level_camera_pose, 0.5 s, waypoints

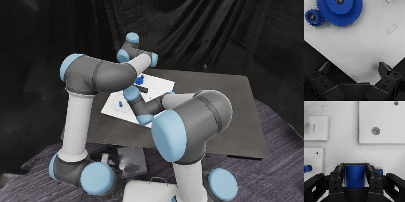R -48 929 539, 11 94 32, 95 -1 -30, 36. L -128 948 826, -12 99 -6, -88 -13 -46, 85. Camera 963, 2 85 52, 100 -3 0
R488732385511594532595499470036 L468737457488599494412487454085

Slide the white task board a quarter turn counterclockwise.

R488731385510594533595500470000 L468737457488599495412487454085
